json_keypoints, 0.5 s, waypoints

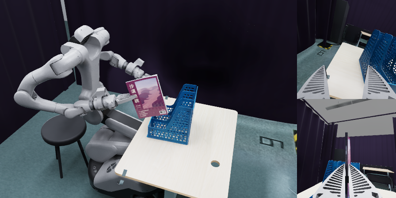R 334 -102 275, 91 31 26, 30 -95 7, 7. L 355 266 163, 92 1 -40, 13 -95 29, 119. Camera 830 -1240 1102, -27 78 -56, 94 33 0
{"right": {"points": [224.7, -139.9, 243.9, 330.3, -89.9, 274.4, 338.4, -115.1, 276.2]}, "left": {"points": [245.1, 264.9, 210.8, 364.2, 199.5, 182.9, 345.9, 331.5, 142.7]}}

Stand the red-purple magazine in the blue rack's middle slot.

{"right": {"points": [234.2, -121.2, 240.7, 338.2, -72.6, 276.9, 345.1, -91.4, 277.0]}}
